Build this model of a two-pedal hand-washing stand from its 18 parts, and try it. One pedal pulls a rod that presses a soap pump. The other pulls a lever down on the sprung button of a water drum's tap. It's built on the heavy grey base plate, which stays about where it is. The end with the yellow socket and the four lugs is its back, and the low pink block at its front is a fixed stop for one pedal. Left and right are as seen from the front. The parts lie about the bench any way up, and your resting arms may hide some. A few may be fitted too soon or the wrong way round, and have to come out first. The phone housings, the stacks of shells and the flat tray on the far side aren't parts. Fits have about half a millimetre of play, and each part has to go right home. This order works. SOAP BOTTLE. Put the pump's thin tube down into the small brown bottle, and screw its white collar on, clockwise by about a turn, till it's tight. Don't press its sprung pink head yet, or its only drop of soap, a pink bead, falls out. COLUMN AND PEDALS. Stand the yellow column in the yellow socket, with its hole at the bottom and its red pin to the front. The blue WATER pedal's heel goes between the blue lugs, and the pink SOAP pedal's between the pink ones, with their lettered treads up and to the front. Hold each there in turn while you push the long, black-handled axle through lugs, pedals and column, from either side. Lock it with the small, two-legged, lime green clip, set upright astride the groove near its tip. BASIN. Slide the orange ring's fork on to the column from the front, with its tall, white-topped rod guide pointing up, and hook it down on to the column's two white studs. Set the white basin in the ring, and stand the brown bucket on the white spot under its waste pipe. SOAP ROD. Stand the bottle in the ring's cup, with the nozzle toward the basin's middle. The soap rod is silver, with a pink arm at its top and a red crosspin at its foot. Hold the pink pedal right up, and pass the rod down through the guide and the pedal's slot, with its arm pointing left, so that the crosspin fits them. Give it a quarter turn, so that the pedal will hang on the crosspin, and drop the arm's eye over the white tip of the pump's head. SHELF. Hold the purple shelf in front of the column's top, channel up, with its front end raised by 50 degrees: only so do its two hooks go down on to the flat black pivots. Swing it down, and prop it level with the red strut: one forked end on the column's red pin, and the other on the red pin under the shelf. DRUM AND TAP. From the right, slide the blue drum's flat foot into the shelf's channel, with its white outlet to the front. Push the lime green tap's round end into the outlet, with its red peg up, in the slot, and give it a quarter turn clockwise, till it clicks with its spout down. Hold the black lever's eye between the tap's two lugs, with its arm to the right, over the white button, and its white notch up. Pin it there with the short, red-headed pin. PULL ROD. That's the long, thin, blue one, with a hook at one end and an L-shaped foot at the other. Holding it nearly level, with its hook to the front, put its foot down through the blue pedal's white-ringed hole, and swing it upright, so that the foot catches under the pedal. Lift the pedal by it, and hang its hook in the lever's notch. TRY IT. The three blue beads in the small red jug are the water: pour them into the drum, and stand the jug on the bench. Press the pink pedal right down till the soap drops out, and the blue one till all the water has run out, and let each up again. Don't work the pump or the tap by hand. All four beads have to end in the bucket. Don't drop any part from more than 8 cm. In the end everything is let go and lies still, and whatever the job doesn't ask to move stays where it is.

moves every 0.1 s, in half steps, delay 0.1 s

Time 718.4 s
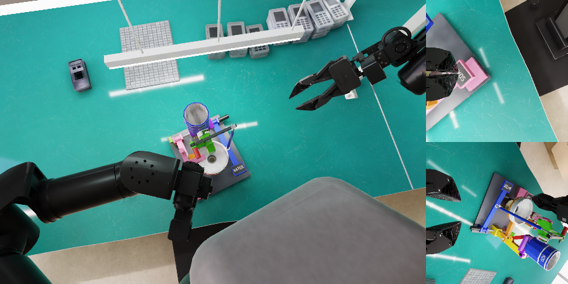C574 R556663325430568477441463572032e634599269 L489696266505600505403504524000e407613241

L501518494
L501518494
L501516494
L501516494
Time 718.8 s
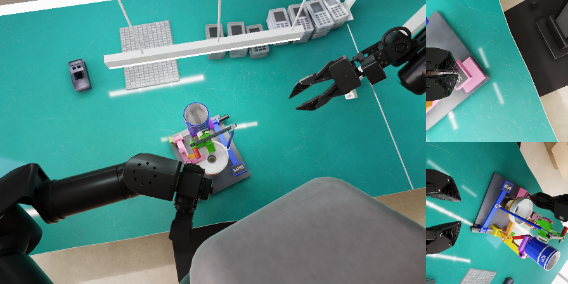C574 R556663325430568477441463572032e634599269 L489699266505600505403504524000e408614241

L499514494
L499514494
L499514494
L499514494
